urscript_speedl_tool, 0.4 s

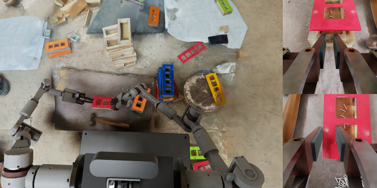R -205 1372 422, -50 87 2, 4 0 100, 22. L -367 1397 469, 80 59 -4, -5 0 -100, 12. Camera 1443, -1 94 35, 100 1 0

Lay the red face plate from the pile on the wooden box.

speedl(in_tool([-0.013, 0.001, 0.014, -0.01, -0.04, 0.02]), a=5) # right
rq_move(255) # right
speedl(in_tool([0.000, 0.000, 0.000, 0.00, 0.00, 0.00]), a=5) # left
rq_move(214) # left
